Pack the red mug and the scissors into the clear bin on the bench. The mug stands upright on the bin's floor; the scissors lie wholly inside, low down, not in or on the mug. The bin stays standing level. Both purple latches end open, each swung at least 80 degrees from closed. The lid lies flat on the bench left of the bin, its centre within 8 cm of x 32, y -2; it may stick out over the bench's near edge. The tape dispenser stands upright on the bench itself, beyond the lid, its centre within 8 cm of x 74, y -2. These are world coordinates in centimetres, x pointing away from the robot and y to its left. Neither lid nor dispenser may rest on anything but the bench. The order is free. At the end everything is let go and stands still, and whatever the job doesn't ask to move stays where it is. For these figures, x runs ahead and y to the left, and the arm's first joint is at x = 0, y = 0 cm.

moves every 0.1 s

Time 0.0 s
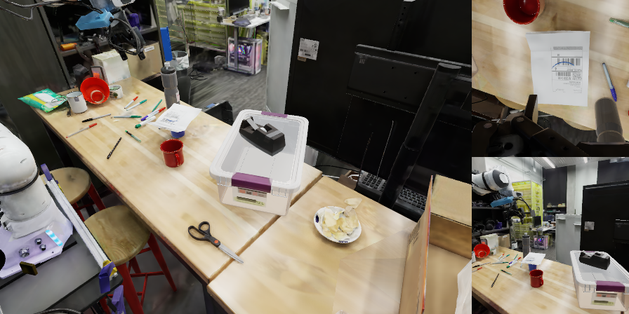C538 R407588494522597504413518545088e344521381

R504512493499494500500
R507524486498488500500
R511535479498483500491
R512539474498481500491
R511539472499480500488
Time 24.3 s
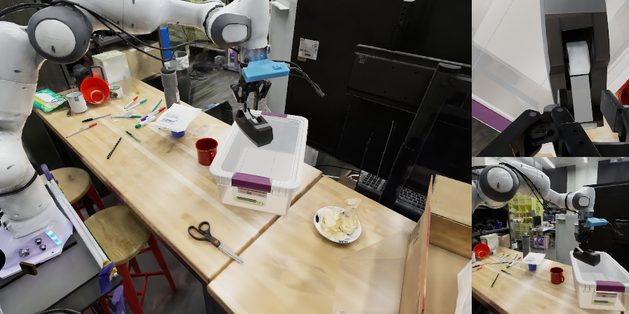C538 R509618462500600503407501464042e399544413

R505493491500494501540
R503493493500494501540
R503494493500494501534
R504494492500495502526
R504494492500495502517
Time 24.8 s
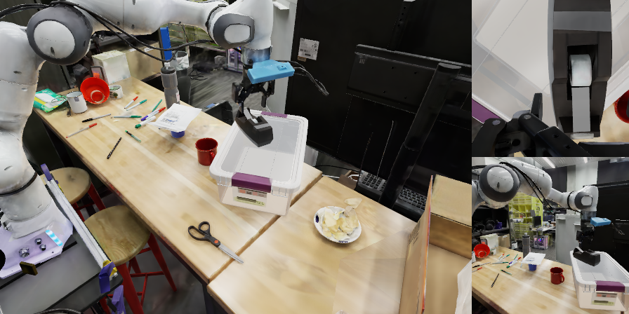C538 R511617459500600504410501457084e400544412

R505494492500495501509
R506496493500496501500
R504497496500497501500
R502497498
R501497500
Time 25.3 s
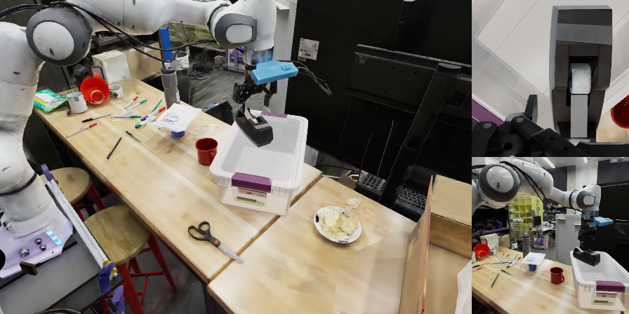C538 R512617457499600505412502453089e401544411

R501497501
R501497501
R501498500
R501498500
hold
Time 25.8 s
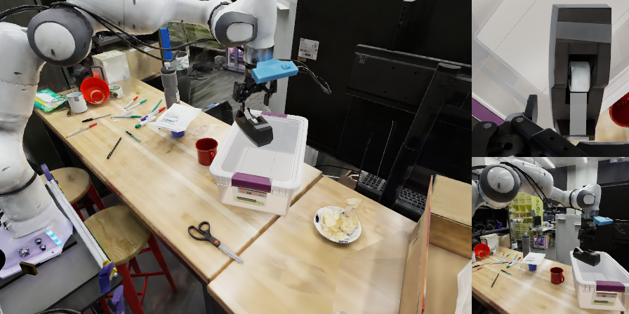C538 R512616457499600505412501453089e401545411

hold
hold
hold
hold
hold
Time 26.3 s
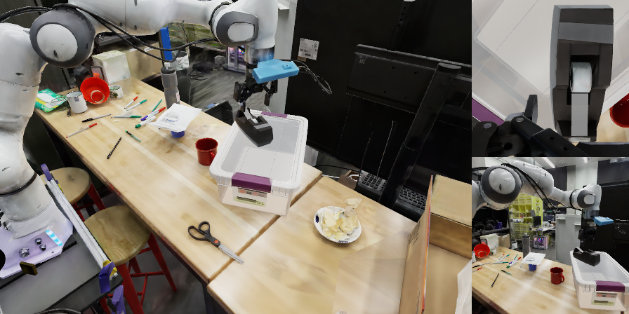C538 R513616457498600504412501453089e402546411

hold
R500511497
R501523494
R500534494
R501541497501500500500
R499543500
R499540502
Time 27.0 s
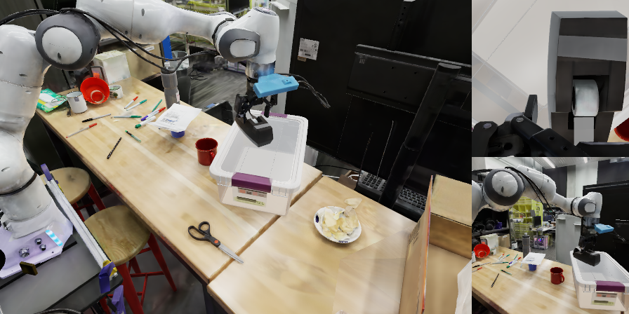C538 R513626456497600504412499453089e403547412

R498529502
R498517501501499498460
R499507501502499498460
R499501500502499498460
R499500500502500498460
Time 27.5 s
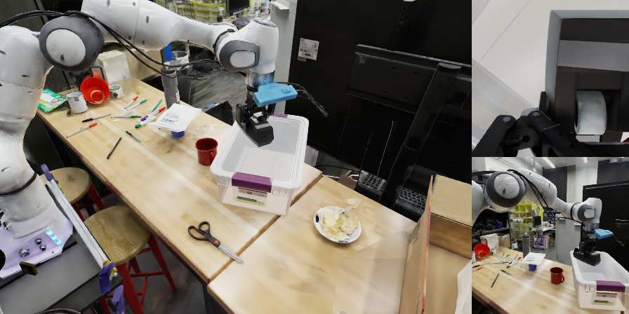C538 R513633456496600504412498453069e404548412

R499501500501500498460
R499501500501500498460
R499501500501500498460
hold
hold
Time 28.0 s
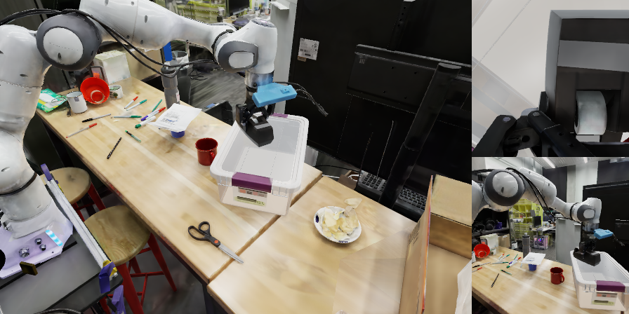C538 R513633456498600505412500453069e403547412

hold
hold
R499482501497500499490
R499463501494500498490
R499463501494500498490
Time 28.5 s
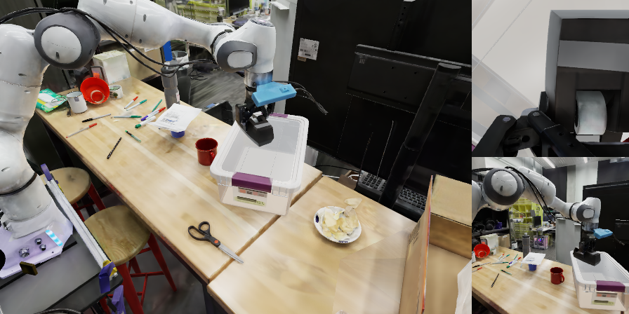C538 R513632456499600504412501452069e402546412

R498465501495500498490
R498471499496501499490
R498478496496502500490
R499481495496502501490
R499482495496503501490
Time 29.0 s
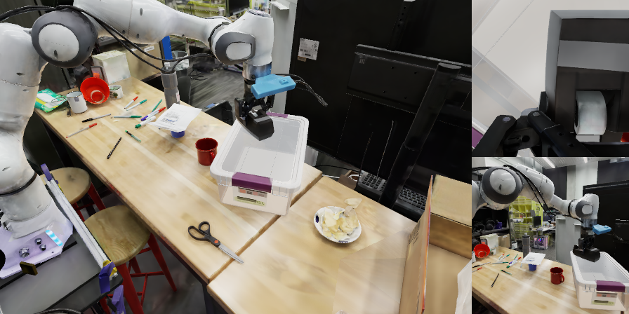C538 R512628457500600502413501451069e401545412

R500483496497502500490
R500488497
R500494498
hold
R499502500
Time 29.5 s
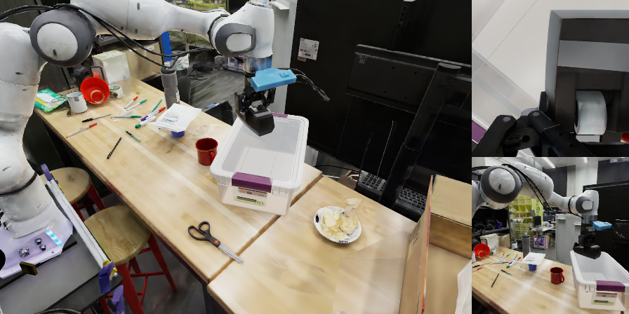C538 R512623456501600500412501453069e401545412

R500503500
R500503500
R500503500
R500503500
R493503512500508500490
R485502525500515500490
R479501537500521500490
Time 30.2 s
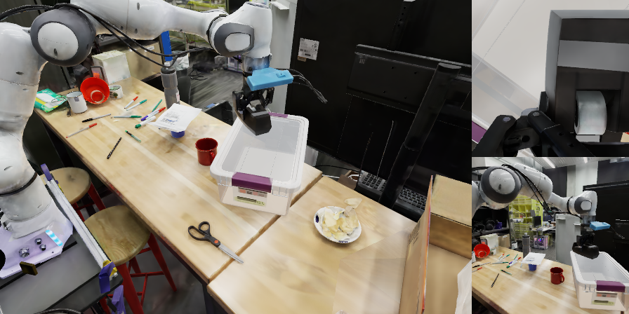C538 R510624460500600500408500461069e400545413

R475500543500523500490
R474499543500524499490
R475499540500525499490
R476499537501526499490
R477499536501526499490
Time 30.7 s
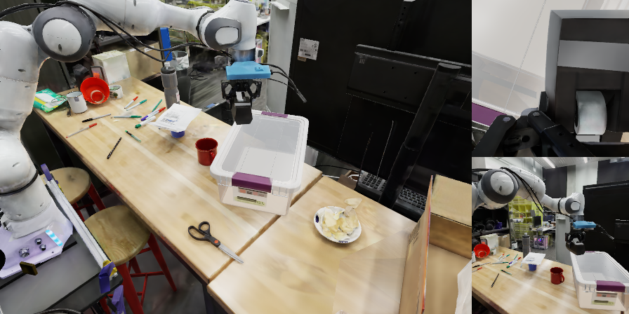C538 R500624477499600499400499491069e396545419

R478499536501526499490
R478499537501526499490
R478501538501527499490
R479503538501528499490
R482508536501528498490
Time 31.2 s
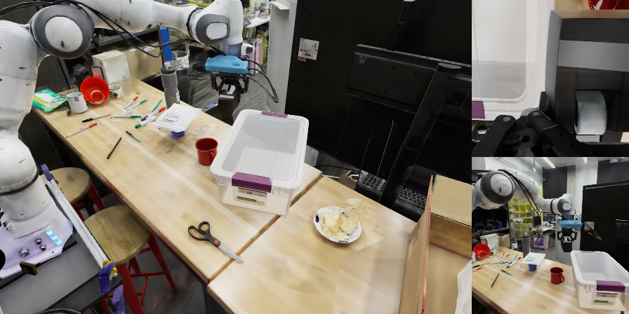C538 R489624491499600499403500525069e392545423

R485512535501528498490
R487520534501521498490
R488525533501515499490
R490533530502508499490
R492538527502504499490
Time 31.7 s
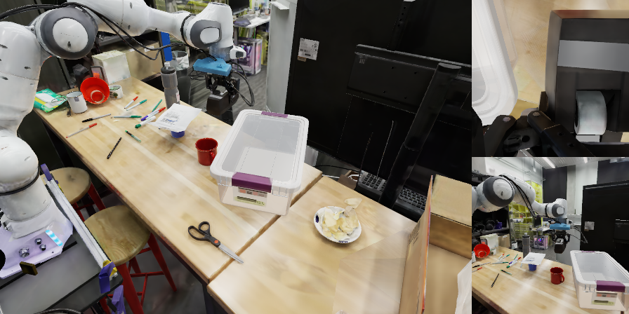C538 R482632502500600497411502546069e390548429

R494543523502502499490
R494546519503502500490
R494548517503501500490
R494548516503501501490
R494548515504501501490
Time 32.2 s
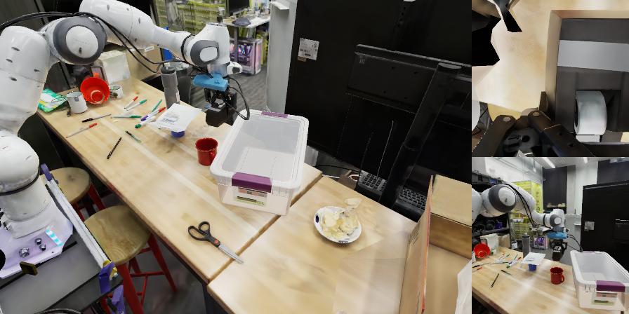C538 R480649508501600496411503546069e391554433

R494548514504501501490
R496545511504501501490
R497540508503501501490
R499533506504501501490
R500522506504501501490
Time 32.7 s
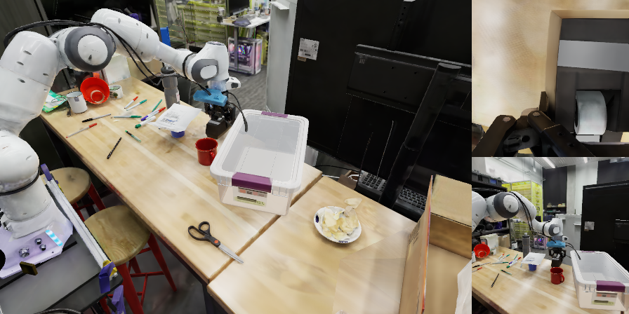C538 R479664510501600496411503546069e393559437

R500517505504501501490
R499514505504501501490
R499514505504501501490
R499514504504502502490
R499514504504502502490
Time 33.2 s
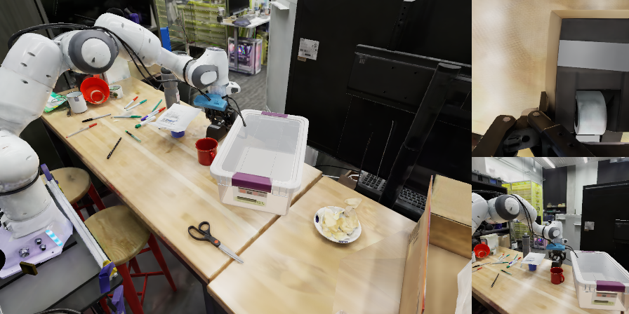C538 R479670510502600496411504546069e394561438

R499513504504502502490
R500513504504501501490
R500512504504501501490
R500509504504501502490
R500508504504501502490
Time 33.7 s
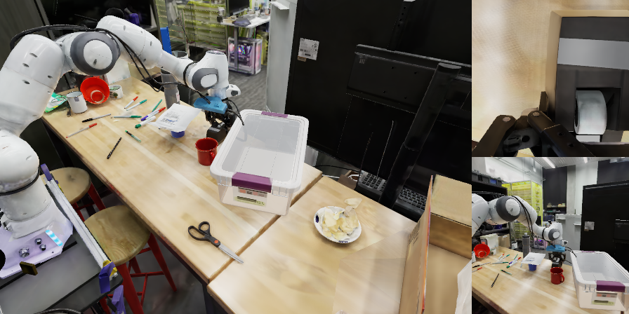C538 R479672510502600496411504546069e394563439

R500508504504501502490
R500507505504501501519
R500507505504501501519
R500507504504501501519
R499507501502501502513
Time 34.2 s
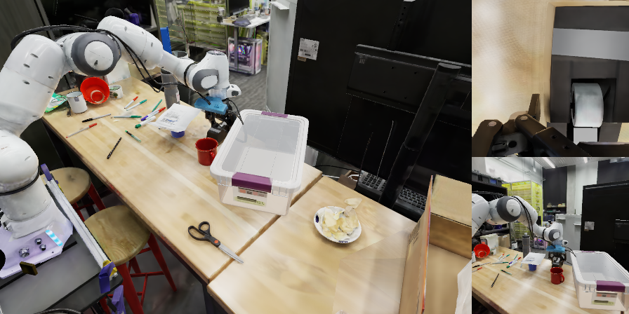C538 R479672511501600499412502547086e395563438

R498507498501500501505
R498506498
R498504498
R498502499
hold
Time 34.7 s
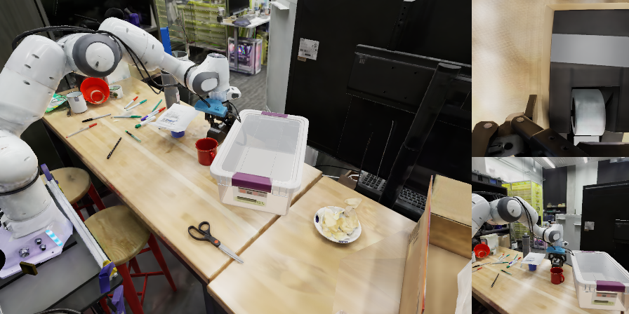C538 R479674511501600500412501547088e395563438

hold
hold
hold
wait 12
R499478499
R499458499
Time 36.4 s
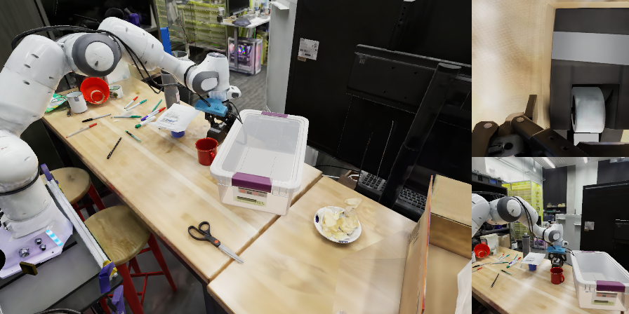C538 R479672511501600500412501547088e395562437

R503437497499498498491
R505423493497495497491
R511418488495491493476
R516419485494488490484
R521424484493487488470
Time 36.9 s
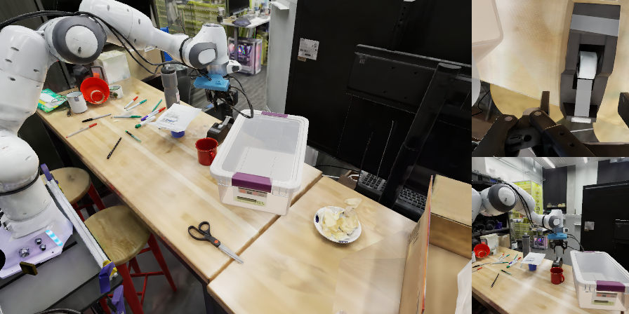C538 R484645511510600501408509539065e390552432

R524429482493486487480
R529445480493487487473
R534458478493488488479
R539476476493489489480
R544489476494490489489
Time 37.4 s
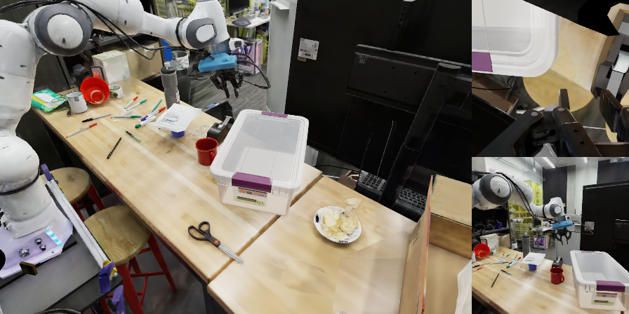C538 R493626505523597499406523525036e388545427

R548498477495490489486
R550504477495490490493
R551507478495491490487
R551508479496491490493
R552508480496491490488
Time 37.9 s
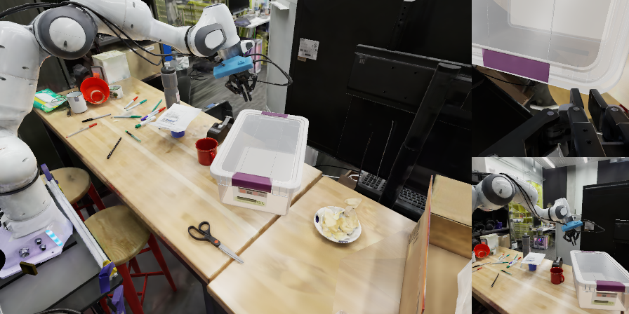C538 R509625496534594499407534514014e391547426

R552508480496491490494
R552508481495490489488
R552507482495490489493
R542515491496492492494
R532523499497495494500
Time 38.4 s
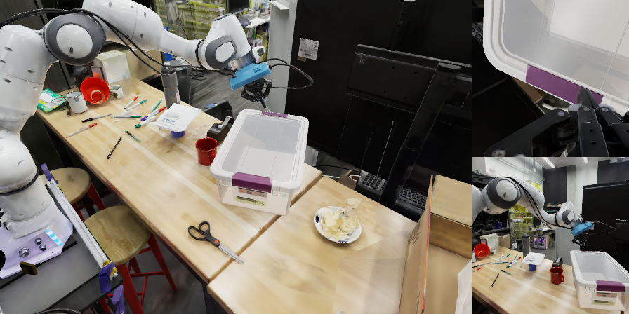C538 R525629487545589500411545502000e397550425

R522526505498497496500
R515527507498498497500
R512523507
R511519505
R511512504
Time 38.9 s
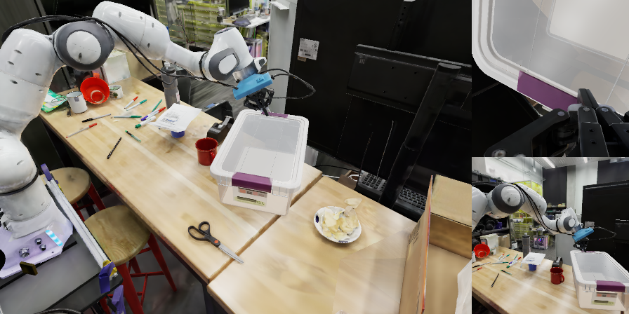C538 R527637488546589500411546500000e399554427

R510506504
R511505511
R513504518
R515505525
R516505528
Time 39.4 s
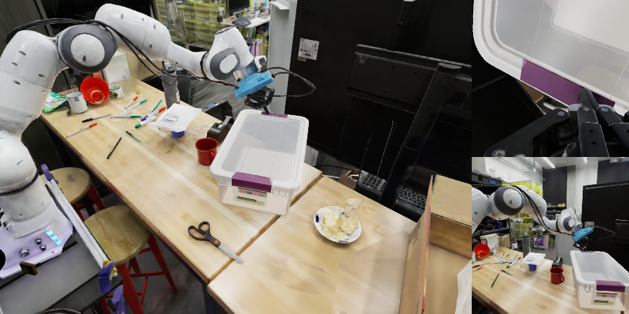C538 R528637492547588501412547498000e400557428

R516506529
R517506529
R516511526
R515516521
R513523515
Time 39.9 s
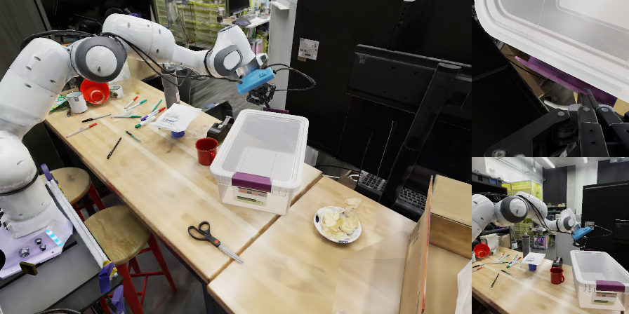C538 R531638500548588501412548497000e403565432

R511528509501503501500
R510524505501503501500
R509518502501503501500
R509496501501503501500
R508476501
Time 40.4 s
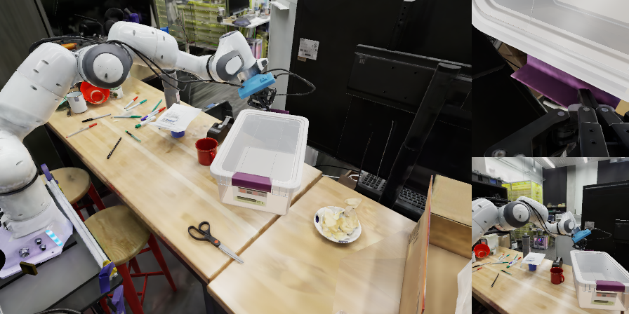C538 R532642502548588500412548497000e405569433

R507456501
R505444501
R503456500
R502474499
R502493498
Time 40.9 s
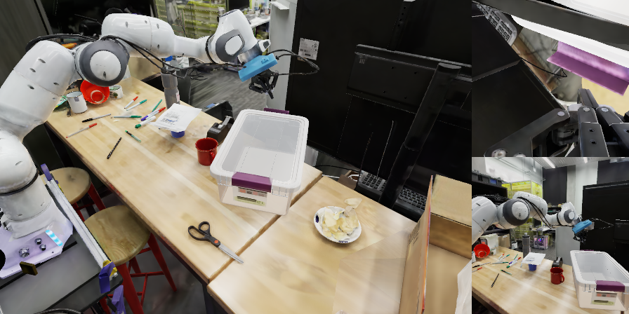C538 R533626503549587500413549500000e405567431

R503503497
R503505497
R504503498
R505501499
R504500500
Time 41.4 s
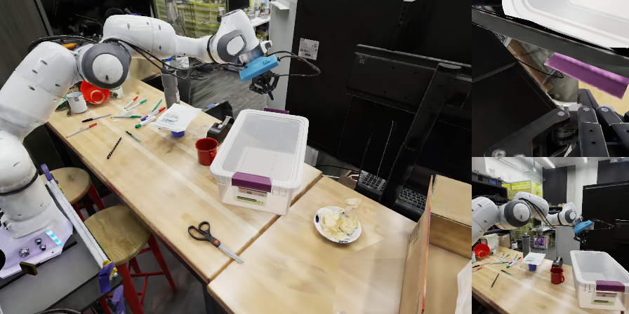C538 R533627502547589500411547500000e406568431

R502500501
hold
hold
hold
hold
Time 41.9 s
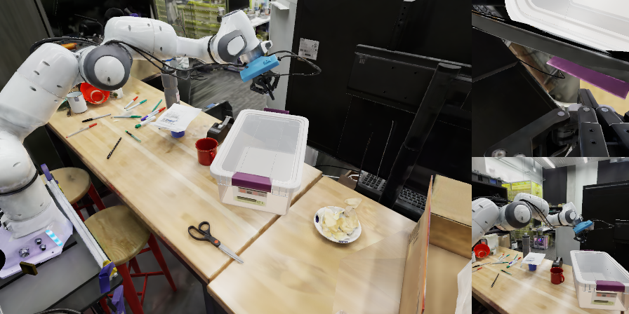C538 R534627502547588500412547499000e407568430

hold
R496500485500501502500
R492500471500502504500
R489501457501503506500
R485499449501504507500
R481498447502503508500
R477498449503502508500
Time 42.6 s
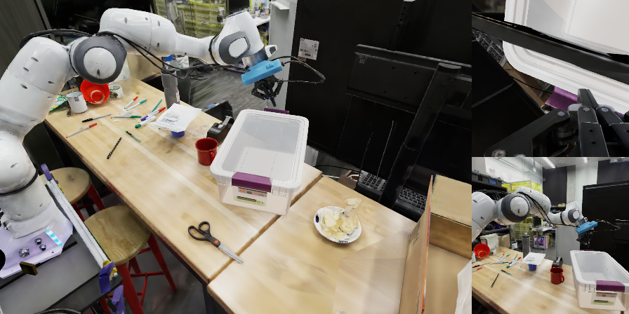C538 R534627488542591496409542504000e406561426

R474500451504502508500
R473501452505502509500
R472502452505502509500
R473502452505502509500
R473502452505502508500
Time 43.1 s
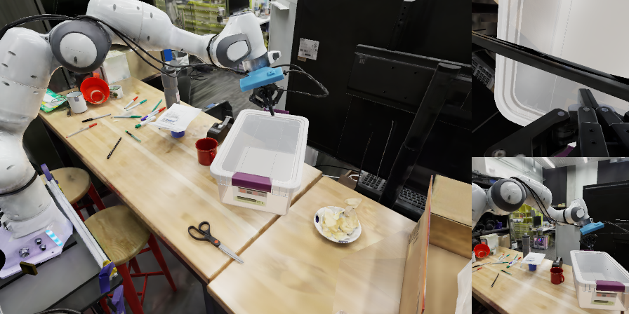C538 R530627469534594494406534508000e403551418

R473502453505502508500
R473502453505502508500
R473502453506503508500
R472502453505503509500
R472502453505503509500
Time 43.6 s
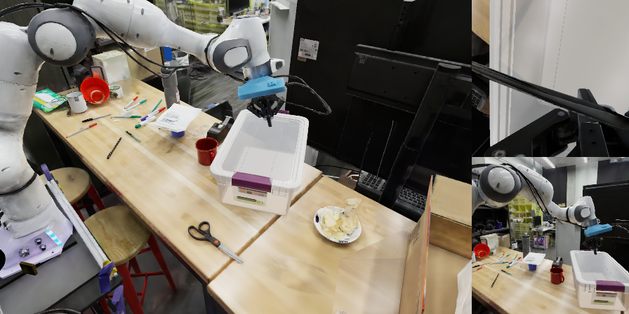C538 R526628451526596495404526513000e400544410

R471501453505503509500
R472501453505503509500
R472501453505503509500
R472501454505503508500
R473501454505503508500
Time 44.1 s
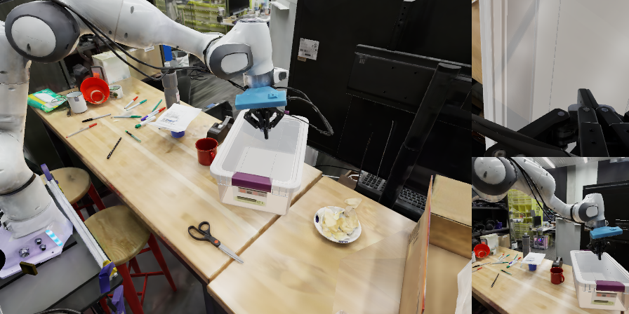C538 R521628433517598495403517518000e398539404

R473502454505503508500
R473501454505503508500
R474501453505504508500
R474501454505504508500
R474501454505504508500
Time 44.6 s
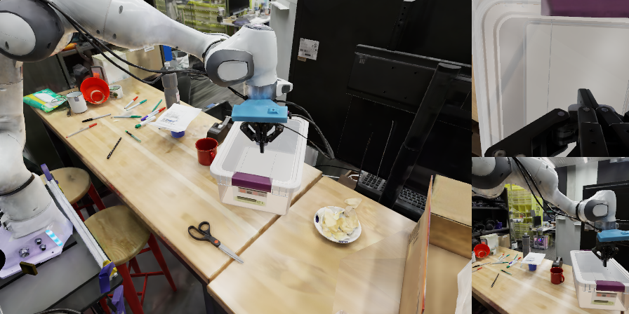C538 R517629415507600496403508522000e397536398

R475502455505504507500
R475503455505503507500
R477511464505502505500
R479517472504501503500
R482522486504501501500
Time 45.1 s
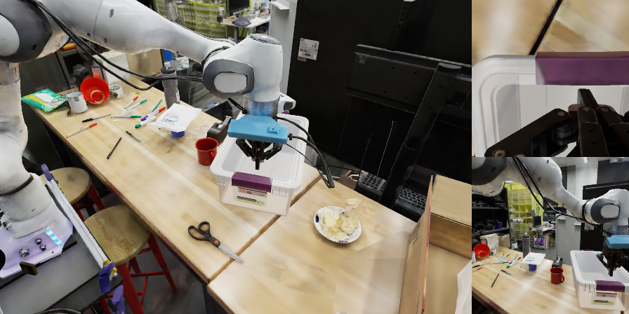C538 R512632400500600496403501525000e396535394

R486524495504501500500
R489522501504501499500
R492520502504501499500
R494514502504500498500
R496510503504500498500
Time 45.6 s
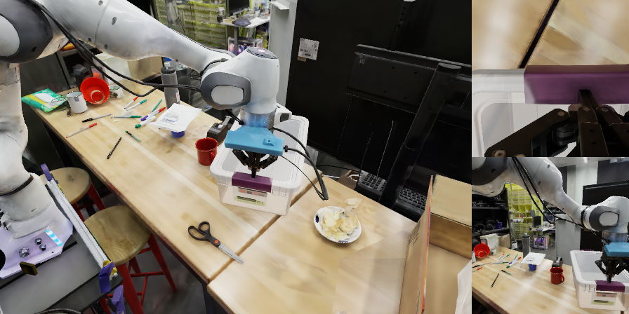C538 R510637398499600496403500525000e397535393

R494506495504501498500
R491506487504501499500
R489506480504501499500
R487506474503501499500
R485506471503501499500
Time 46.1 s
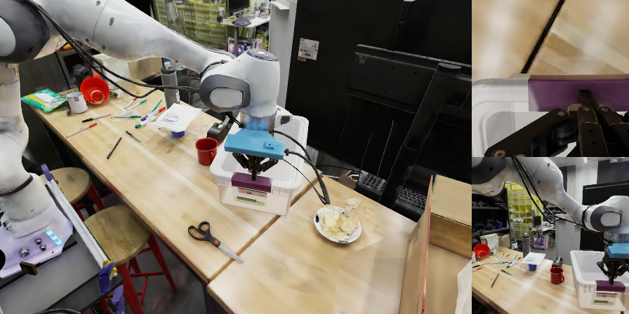C538 R510637395499600497403500525000e396535393

R483506470503501499500
R483511474503501499500
R484517478503501499500
R485526485503501499500
R487531491503501498500
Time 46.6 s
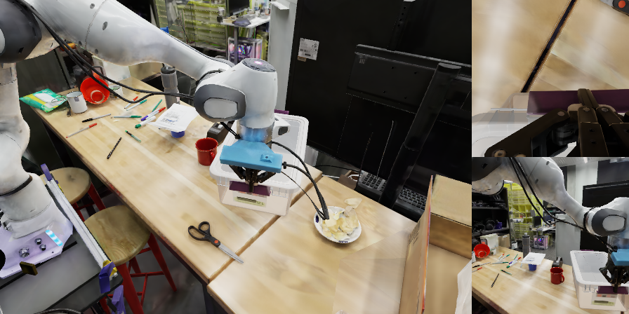C538 R508640386499600497403500525000e395534390

R490525496503501498500
R492519499503501499500
R493494500504501499500
R494473500504501499500
R494452500504501499500
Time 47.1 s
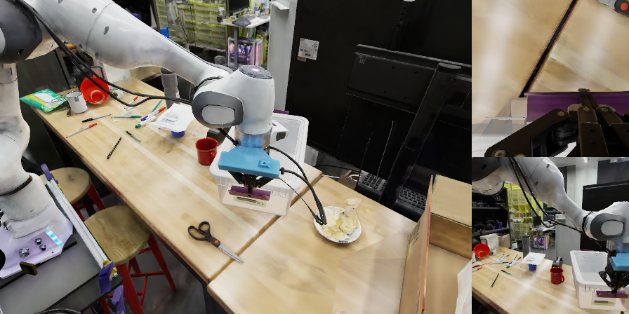C538 R507641386500600497403500525000e395534390

R493436499503501499500
R492449498503501499500
R491469497
R490489496
R491501496
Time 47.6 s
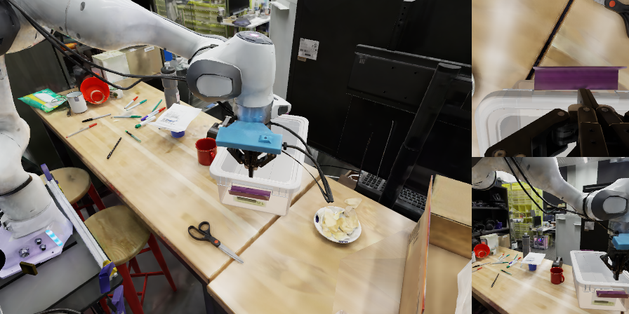C538 R508626387501600499403502525000e390531388

R491504496
R493504496
R494502498
R496499500
R498498501
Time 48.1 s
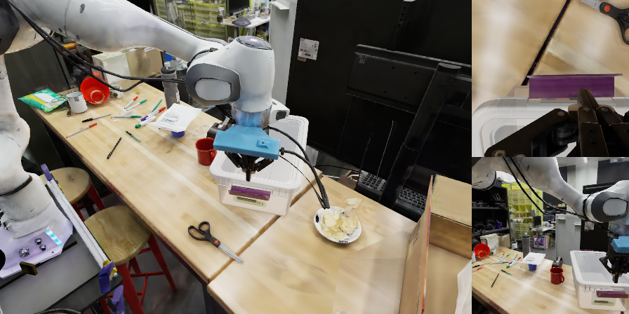C538 R506628385500600499403500526000e390531388

R499497502
R499498502
R500499502
R501500502
R502501502
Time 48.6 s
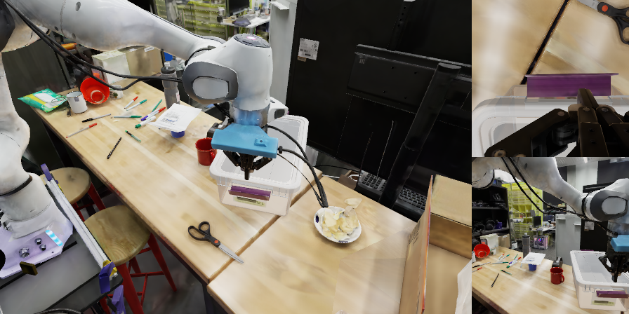C538 R505627385500600500403500526000e389530388

R502501502
R502501501
hold
hold
hold
